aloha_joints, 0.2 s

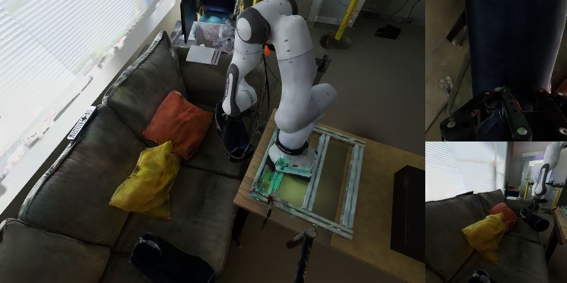R joints -27 35 1 -151 0 183 26, 326 -168 393, -5 1 -100, 79 62 -3, 26. Camera 49 629 1448, 26 -49 -83, -89 -45 -1
[-0.473, 0.618, 0.014, -2.627, 0.001, 3.199, 0.458, 0.29]

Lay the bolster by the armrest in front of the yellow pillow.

[-0.408, 0.576, 0.053, -2.706, 0.088, 3.261, 0.581, 0.00]
